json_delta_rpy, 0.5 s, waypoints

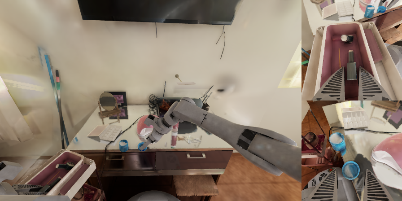R 326 61 44, 22 49 -84, 91 -41 0, 79. L 42 471 65, 49 -25 -84, -45 -89 0, 40. Base. Camera -237 25 626, 89 0 -45, 0 -100 0

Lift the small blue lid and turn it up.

{"right": {"position": {"x": 3.4, "y": 13.1, "z": -22.8}, "rotation": {"roll": -0.2, "pitch": 0.3, "yaw": -1.2}, "grip": 0.38}, "left": {"position": {"x": -3.7, "y": 0.1, "z": 54.1}, "rotation": {"roll": -2.1, "pitch": 0.0, "yaw": 0.4}, "grip": 0.67}}
